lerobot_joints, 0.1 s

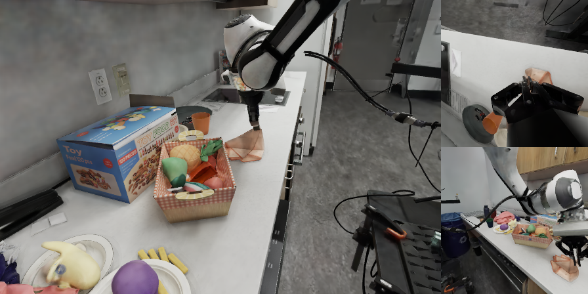R joints 2 23 -26 -113 -16 138 -26, 562 -291 98, -6 -34 -94, -30 90 -31, 9. Camera 363 456 420, 37 -81 -46, -92 -39 -5
{"j1.pos": 2.3, "j2.pos": 23.3, "j3.pos": -25.6, "j4.pos": -112.7, "j5.pos": -16.2, "j6.pos": 137.5, "j7.pos": -26.0, "grip.pos": 10}

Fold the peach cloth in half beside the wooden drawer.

{"j1.pos": 16.5, "j2.pos": 18.5, "j3.pos": -32.7, "j4.pos": -124.0, "j5.pos": -37.4, "j6.pos": 140.9, "j7.pos": 0.4, "grip.pos": 0}
